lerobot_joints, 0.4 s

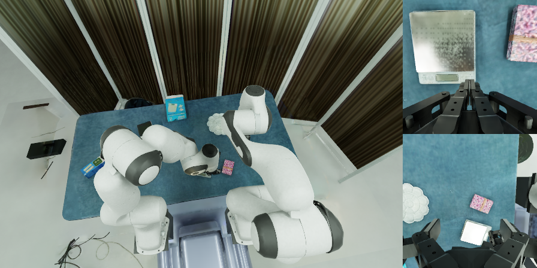R joints 0 -41 1 -155 0 113 44, 324 -247 310, -1 0 -100, -100 -2 1, 85. L joints -2 9 -49 -156 26 163 -103, 226 -80 59, 3 -2 -100, -29 -96 1, 1. Camera -179 -17 1233, 50 -3 -87, -8 -100 -1
{"right_j1.pos": -0.4, "right_j2.pos": -41.2, "right_j3.pos": 0.6, "right_j4.pos": -154.6, "right_j5.pos": 0.3, "right_j6.pos": 112.9, "right_j7.pos": 44.2, "right_grip.pos": 100, "left_j1.pos": -1.6, "left_j2.pos": 9.3, "left_j3.pos": -48.8, "left_j4.pos": -156.1, "left_j5.pos": 26.3, "left_j6.pos": 162.5, "left_j7.pos": -103.1, "left_grip.pos": 2}

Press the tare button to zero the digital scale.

{"right_j1.pos": -0.4, "right_j2.pos": -41.2, "right_j3.pos": 0.6, "right_j4.pos": -154.6, "right_j5.pos": 0.3, "right_j6.pos": 112.9, "right_j7.pos": 44.2, "right_grip.pos": 100, "left_j1.pos": -6.8, "left_j2.pos": 15.5, "left_j3.pos": -42.0, "left_j4.pos": -152.9, "left_j5.pos": 33.2, "left_j6.pos": 161.4, "left_j7.pos": -108.2, "left_grip.pos": 0}
